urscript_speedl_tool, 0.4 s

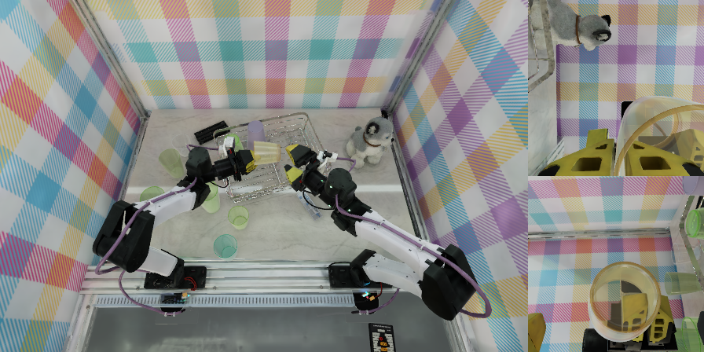R 64 671 448, -67 2 74, 1 100 -2, 91. L -31 705 476, 94 2 35, 1 -100 3, 5. Camera 960, -1 86 50, 100 1 0

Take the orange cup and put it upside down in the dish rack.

speedl(in_tool([0.000, 0.000, 0.000, 0.00, 0.00, 0.00]), a=5) # right
rq_move(3) # right
speedl(in_tool([-0.001, 0.001, 0.000, 0.00, 0.00, 0.00]), a=5) # left
rq_move(255) # left
